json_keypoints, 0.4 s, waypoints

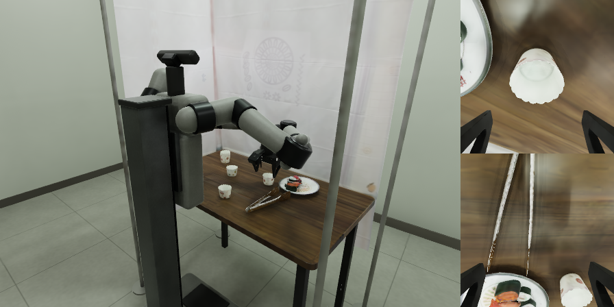R 306 -172 138, 0 4 -100, 0 100 4, 89. L 465 -92 98, 10 9 -99, -57 82 1, 78. Camera -627 -767 625, 72 61 -34, 65 -76 0
{"right": {"points": [306.3, -176.0, 257.6, 306.2, -226.3, 135.7, 306.4, -117.4, 139.6]}, "left": {"points": [453.1, -102.1, 216.6, 437.4, -51.7, 98.3, 493.4, -131.8, 97.1]}}

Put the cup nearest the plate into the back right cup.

{"left": {"points": [452.3, -101.0, 166.4, 436.2, -50.4, 48.0, 493.6, -130.7, 47.0]}}
